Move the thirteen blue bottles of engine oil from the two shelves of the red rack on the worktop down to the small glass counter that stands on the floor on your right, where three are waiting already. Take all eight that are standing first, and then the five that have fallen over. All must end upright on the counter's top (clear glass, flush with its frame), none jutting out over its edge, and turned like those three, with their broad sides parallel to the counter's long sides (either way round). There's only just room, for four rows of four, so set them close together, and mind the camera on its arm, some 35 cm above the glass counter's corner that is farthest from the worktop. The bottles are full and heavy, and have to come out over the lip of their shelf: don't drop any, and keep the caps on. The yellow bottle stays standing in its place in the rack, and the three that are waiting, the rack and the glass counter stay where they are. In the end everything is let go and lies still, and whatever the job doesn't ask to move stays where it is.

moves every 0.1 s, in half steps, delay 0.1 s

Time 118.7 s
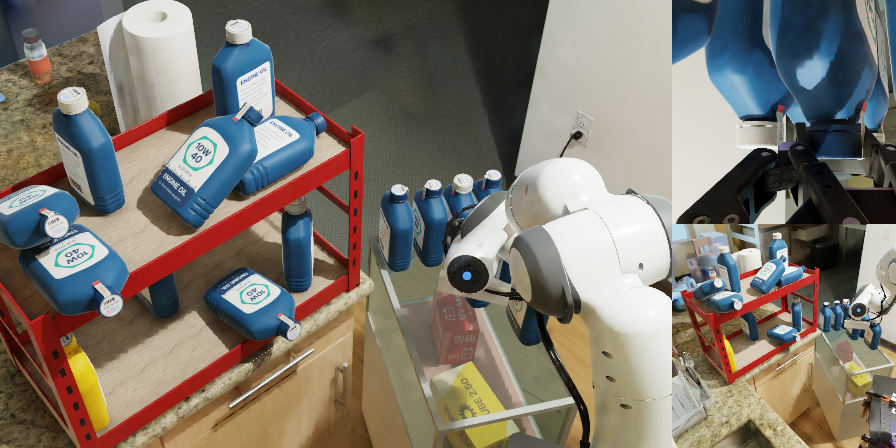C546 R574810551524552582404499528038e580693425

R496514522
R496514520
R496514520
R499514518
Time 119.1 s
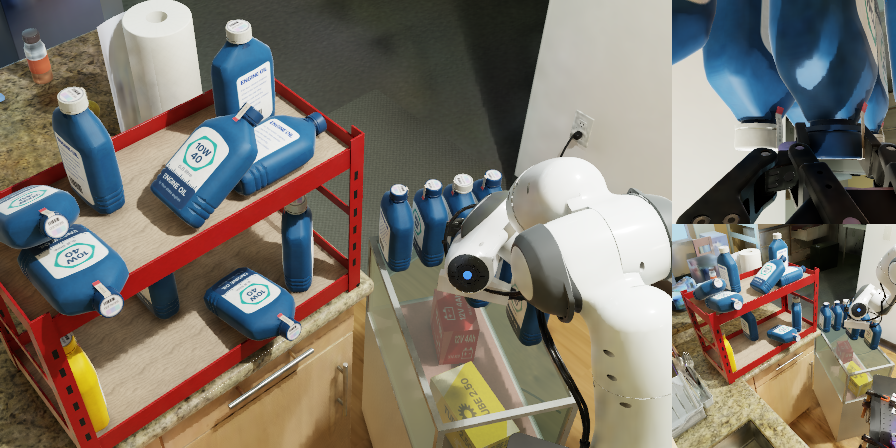C546 R573810551523552582404499528038e580693426

R500510515
R500506508
hold
hold
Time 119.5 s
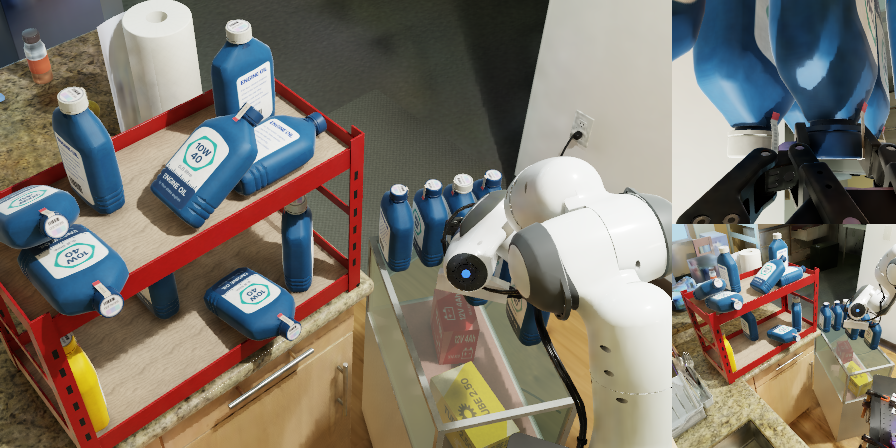C546 R573811554523552582404499528038e580695428

R501500496
R501500496
R501500496
R501500496
R501500496
R501500496
R501500496
R501500496
R501500496500500500526
R501500496500500500526
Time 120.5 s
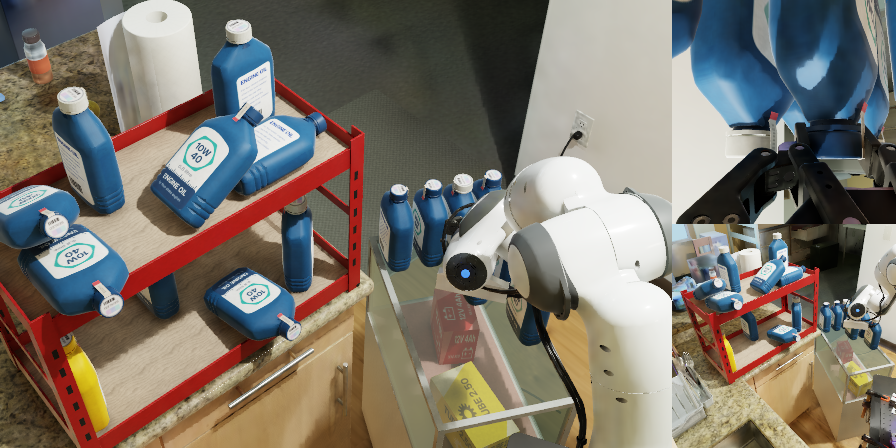C546 R573811554523551583404499528038e580695428

R501500496500500500526
R498506491498500499519
R499514489496500501509
R500518487
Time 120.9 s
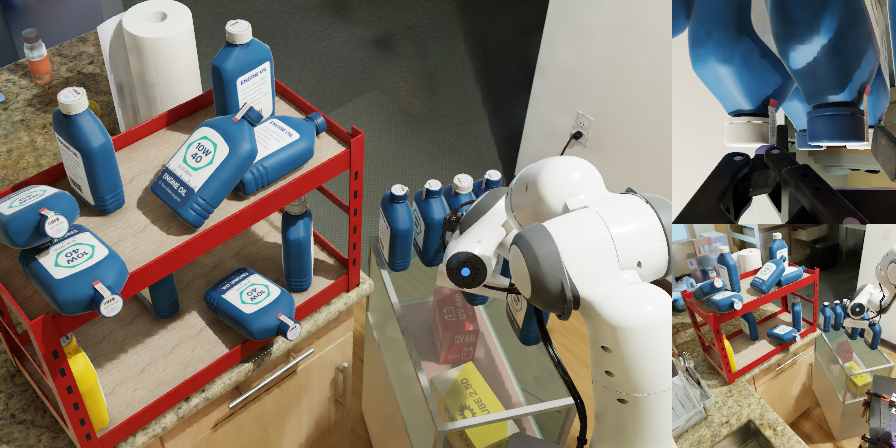C546 R573809555523550583404499528064e580695428

R499518489
R498514491
R499510496
R499506498
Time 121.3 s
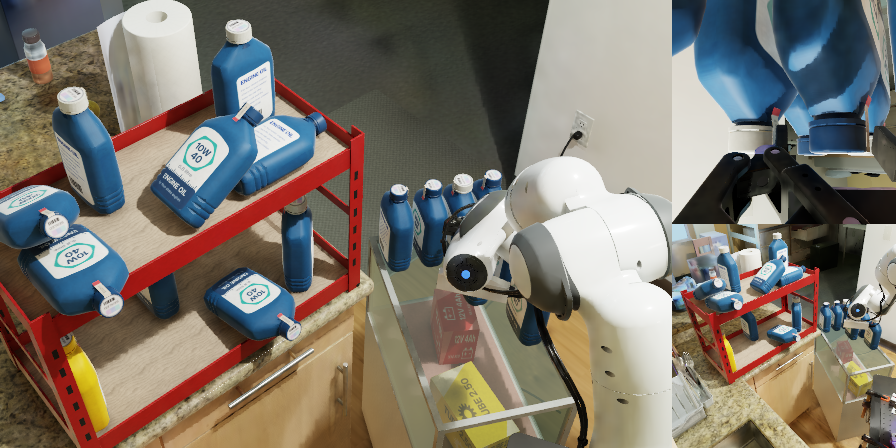C546 R574811553524551583404499528064e580695428

R498504499
R498504501
R499482502
R499460502
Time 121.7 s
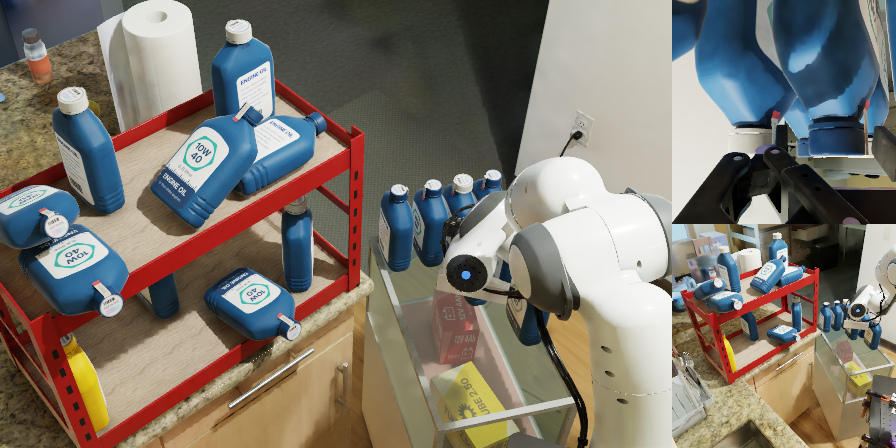C546 R573811553523551583404499528064e580694427

R486430492502494499500
R472404481505486497500
R445386453507480496500
R423380427509476497500
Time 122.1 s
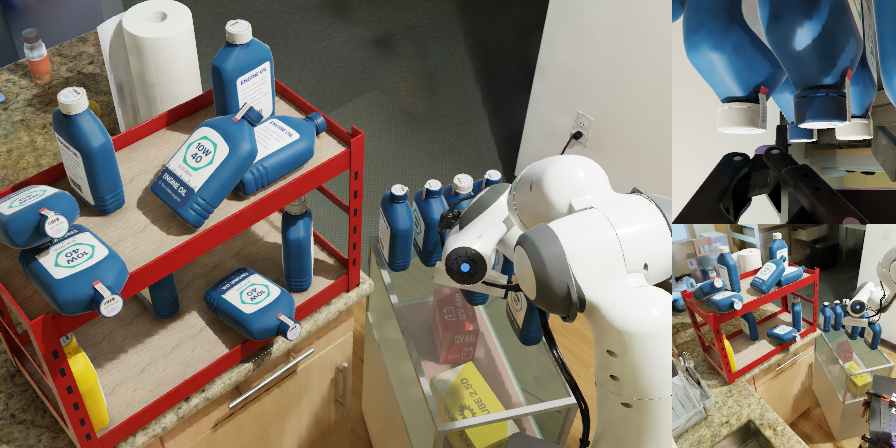C546 R570804553521551584403498525064e581692424

R408376408512474495500
R402374400512474495500
R405372399514476496506
R411370401514478494506
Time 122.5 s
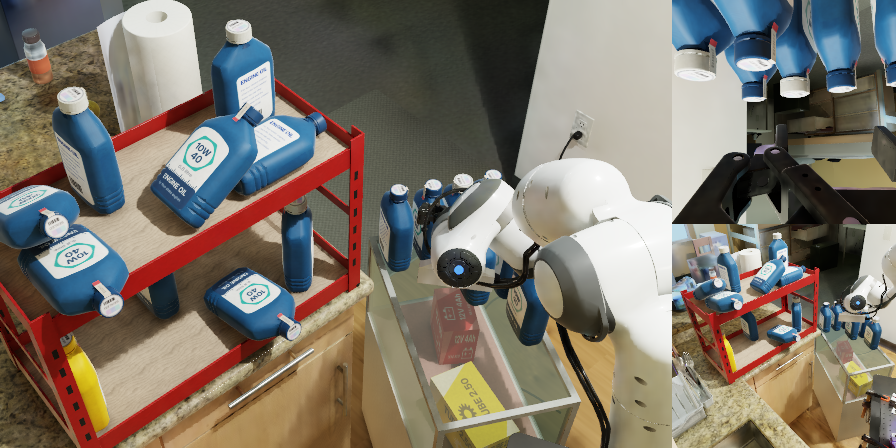C546 R554788543509547588401496512064e584683411

R416370404516480494506
R418370405516482494500
R417372407516482494500
R419374407516482494500
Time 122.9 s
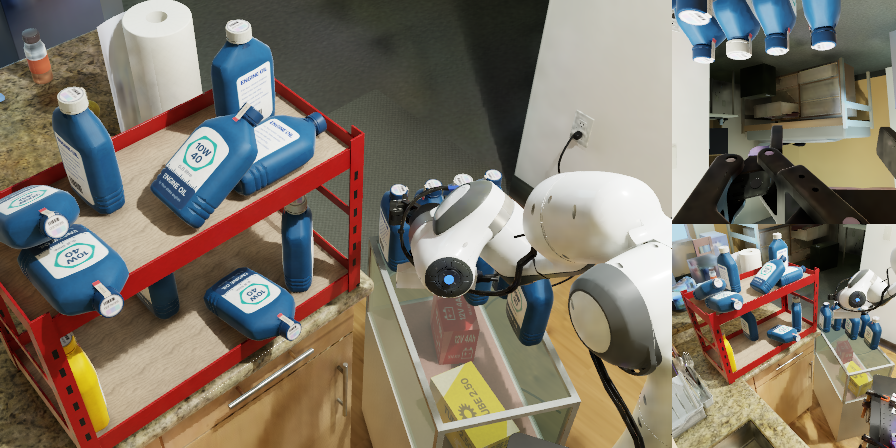C546 R537771530498542591400495499070e590678397

R418374409516482496500
R420376412516484496500
R417376413518484497500
R417378415518484495500
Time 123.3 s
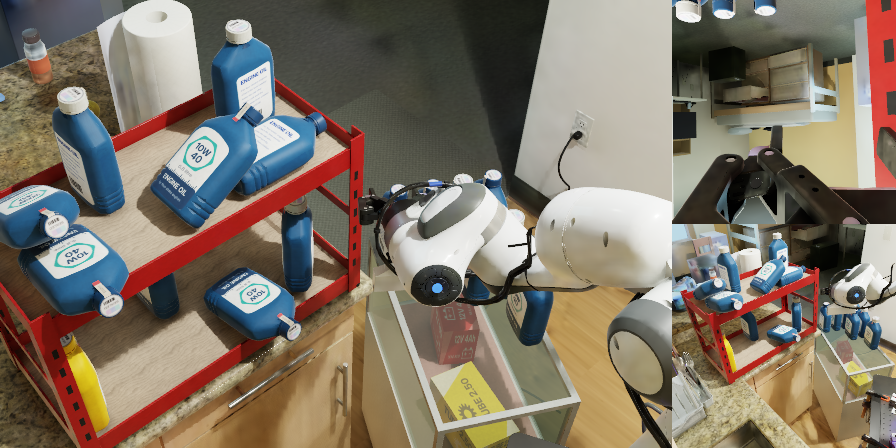C546 R521754517487537592401495488070e596675385

R412380418516486494500
R410382423516486496500
R404386430514488496500
R397386438514488496500
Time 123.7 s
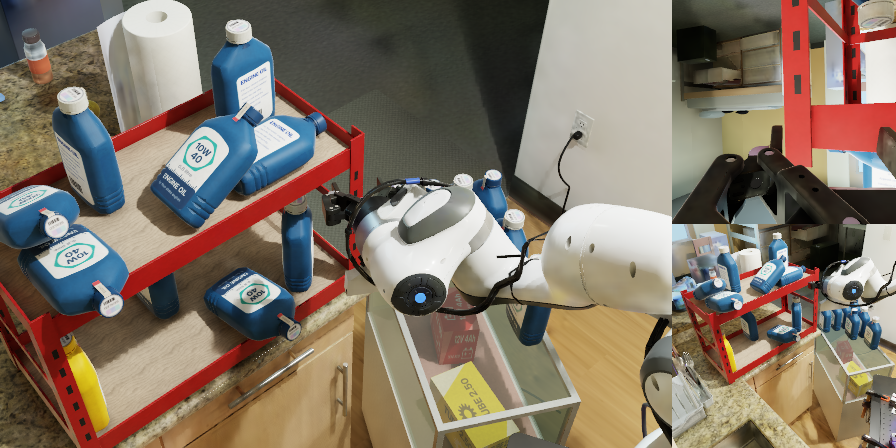C546 R505737504477531592403496477070e600675377

R388388448514490496500
R380390454514492496500
R371396464511494497500
R362404472509496497500
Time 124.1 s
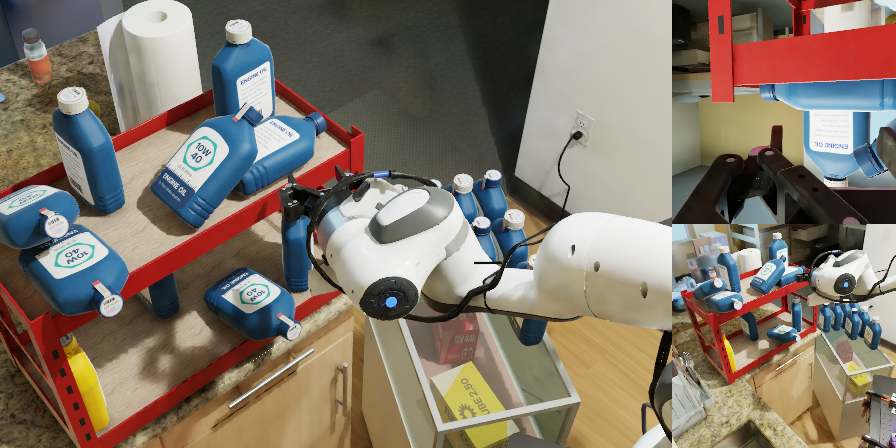C546 R488721493470526592405497470070e600675374

R350416487507500496500
R340424498506502495500
R330434510504504495500
R323442521501506496500
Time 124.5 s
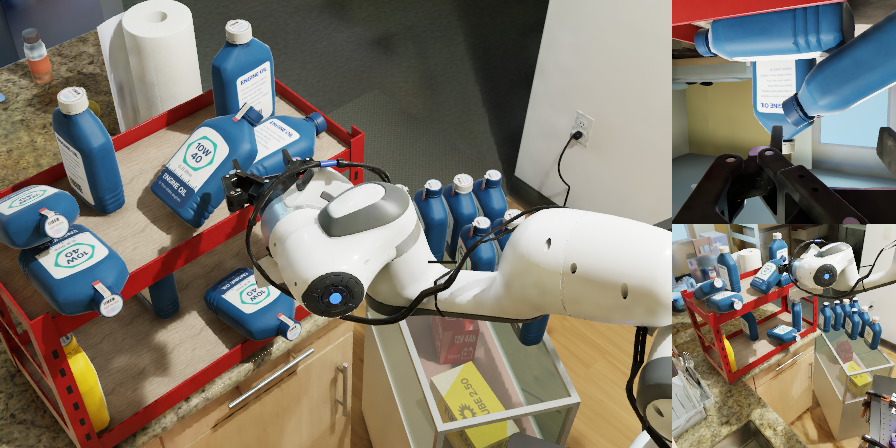C546 R468708487468522592406498467070e593675378

R319446526499506496500
R316448529499504496500
R314448530499500496500
R314448530499494498500
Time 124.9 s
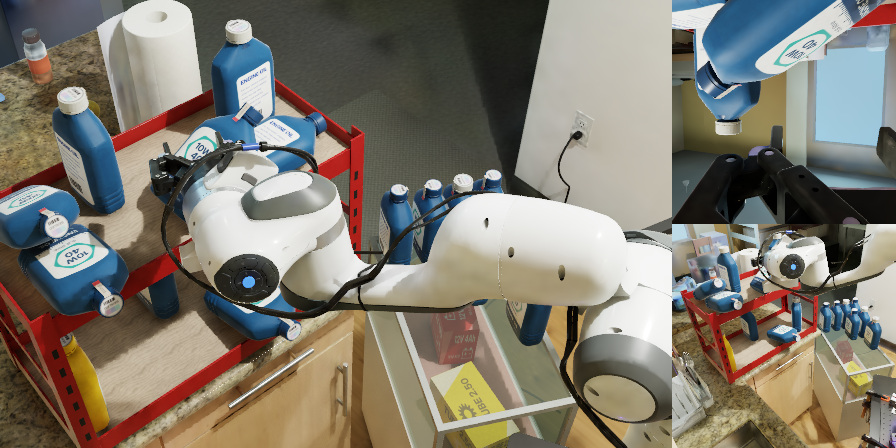C546 R444699486468522592406499467070e577679388

R320452530497482497500
R328456531495472496500
R360464529495472496500
R389470530497474497500
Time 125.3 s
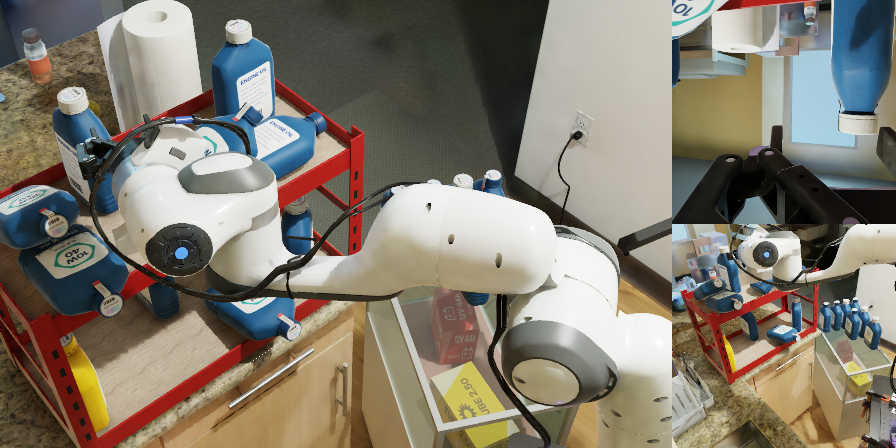C546 R420692486459524588409500458070e561687398

R429482527499484498500
R457492525498490499500
R477498520
R487500517
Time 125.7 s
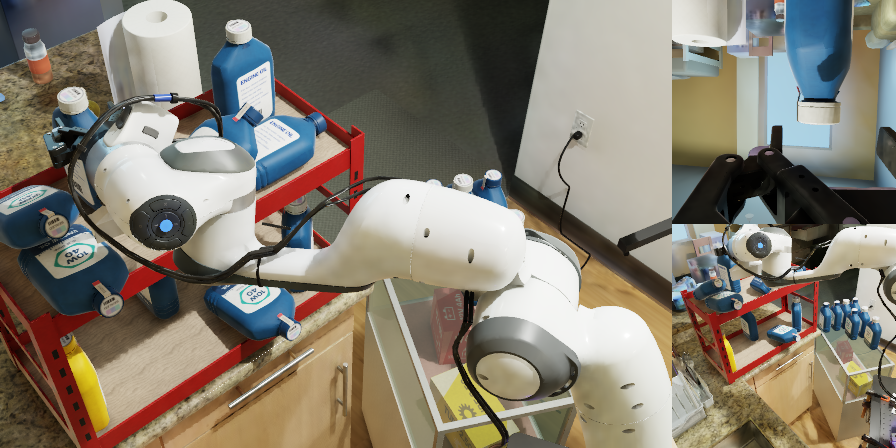C546 R411689488452525584413500450070e554693403

R492502514
R494502515
R494504513
R495504509
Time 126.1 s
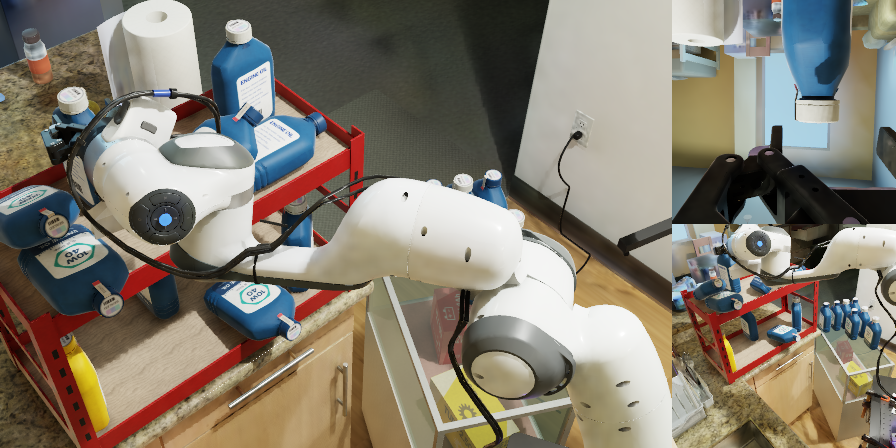C546 R410689489451525583414500449070e553694404

R496504505
hold
hold
hold
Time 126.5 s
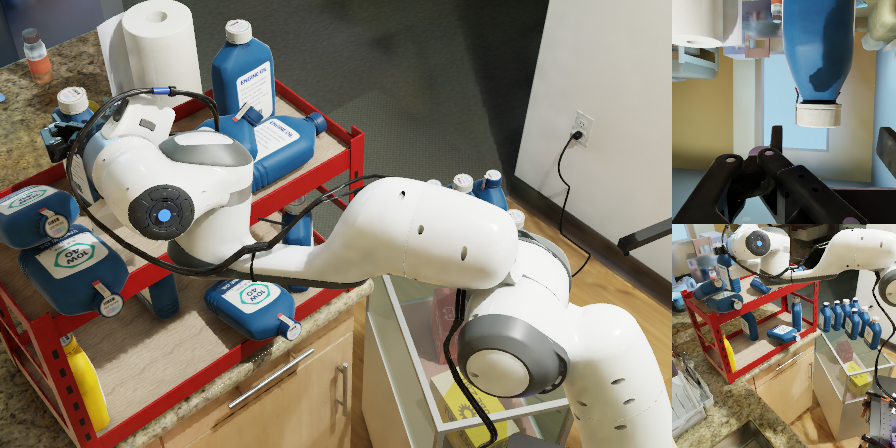C546 R409689490451526583414500449070e552696405

R503498497
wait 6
R494506515
R485510531
R473516550
R462522566
R457522569
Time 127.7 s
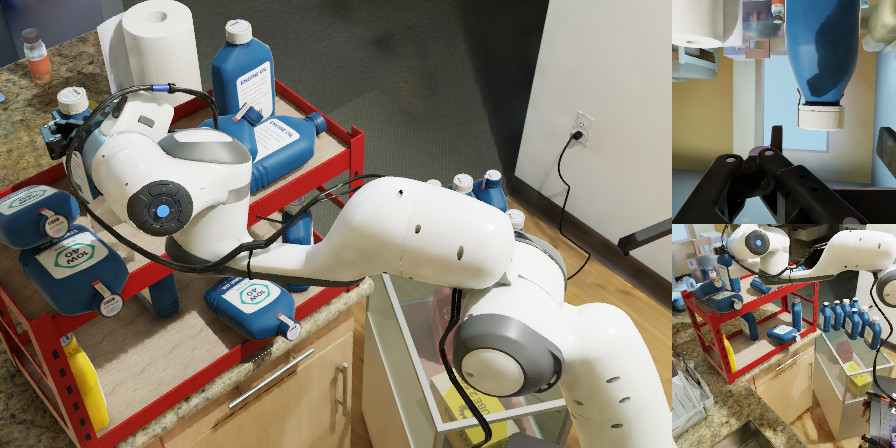C546 R408690493451526583414500449070e550698406

R456520564
R460512551
R464506535
R471502521
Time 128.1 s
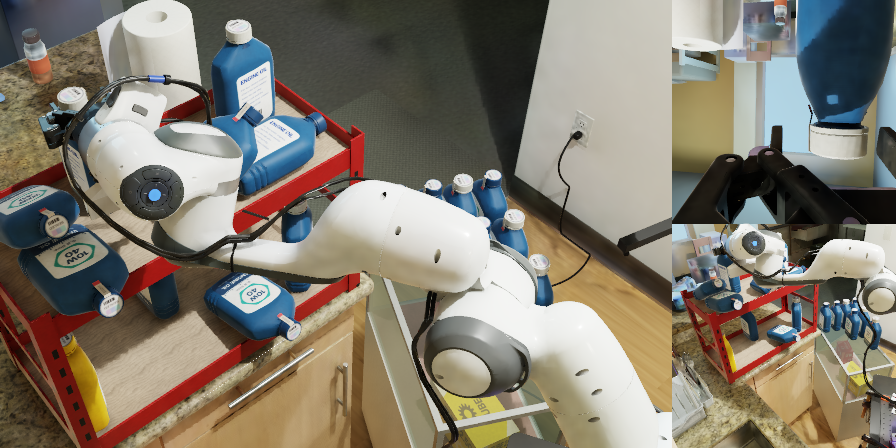C546 R404693501451527583414501449070e544707411

R478500510
R486500504
R489502501
R492502500
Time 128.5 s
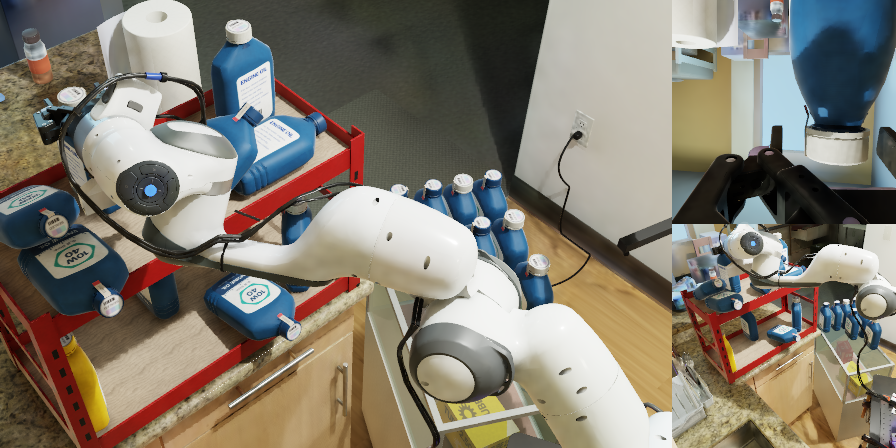C546 R402693503450526583414500449070e540712412

R494504500
R498506501
R501504502
R504502501
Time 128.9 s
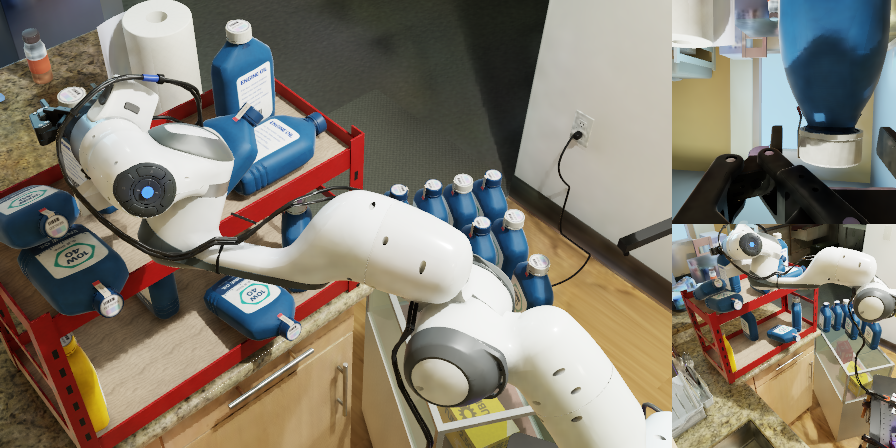C546 R401693503450525583414500448070e539714412

R504500501
hold
hold
hold
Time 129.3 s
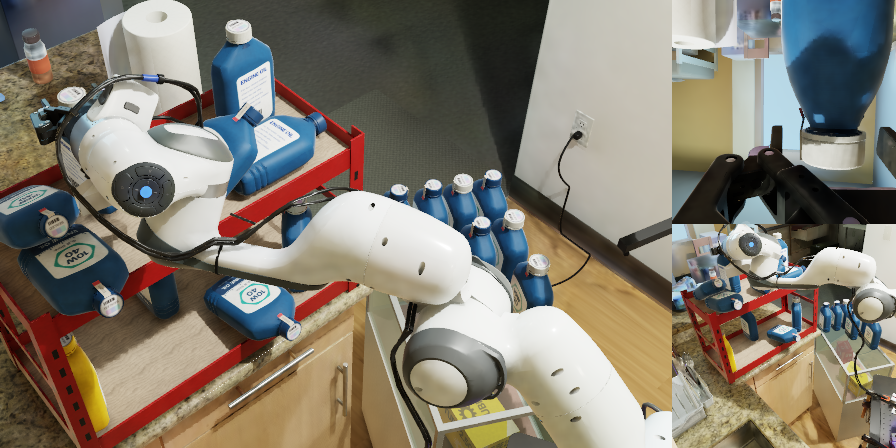C546 R401693503451526583414500449070e538714412

hold
R501500498501500498460
R501500498501500498460
R501500498501500498460
R502498499500500500460
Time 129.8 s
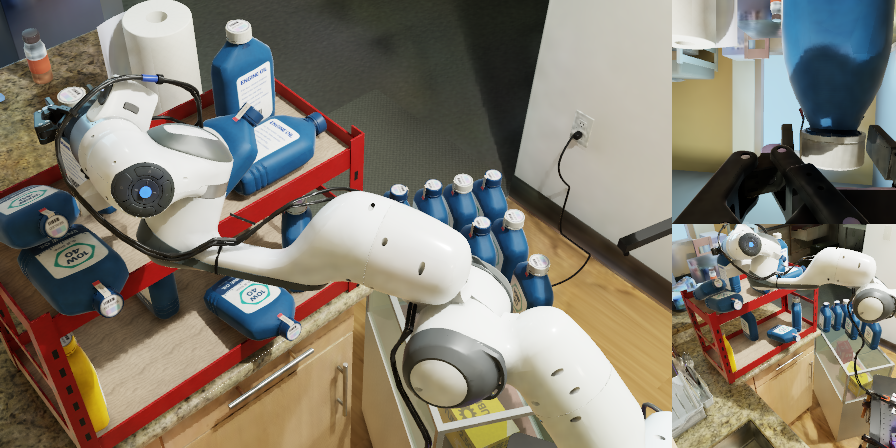C546 R401693503451526583414500449052e538714412

R502498501500500500460
R502498501500500500460
R502498501500500500460
R502498501500500500460
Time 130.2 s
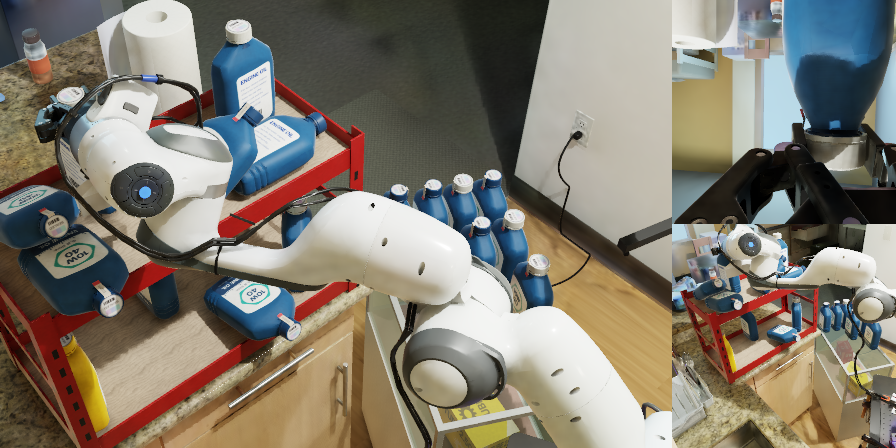C546 R401693503451526583414500449042e538714412

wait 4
R512484493
R521472485
R534456477
R545440469
R552424465
